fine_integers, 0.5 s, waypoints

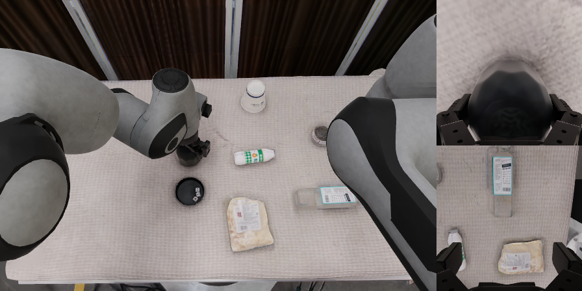R 324 -240 311, -3 0 -100, -100 -5 3, 85. L 467 92 40, -2 -1 -100, -41 -91 2, 68. Camera 107 7 867, 41 0 -91, -1 -100 0
32394,-23951,31126,22571,-21529,-353,8498,46729,9171,3964,30527,-6627,-269,6768

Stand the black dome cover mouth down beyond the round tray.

32391,-23951,31124,22570,-21529,-354,8500,47296,9155,2954,30729,-6586,-44,8478
